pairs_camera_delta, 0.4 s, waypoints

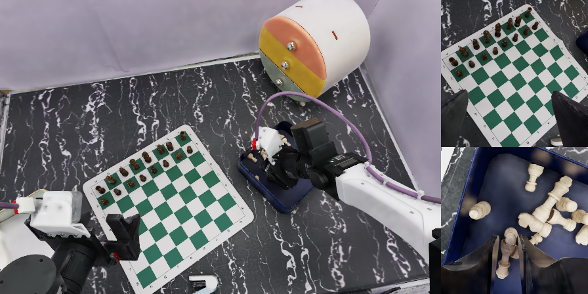R 133 68 751, -55 6 83, 46 -81 36, 23. L -198 125 514, 10 -65 75, 99 -2 -15, 93. Camera 754, 0 -40 -92

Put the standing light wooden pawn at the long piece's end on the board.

R: position x=+1 y=+0 z=+2 rotation rx=-0.2 ry=+0.4 rz=+0.4 grip=-23 | L: position x=+0 y=+0 z=+0
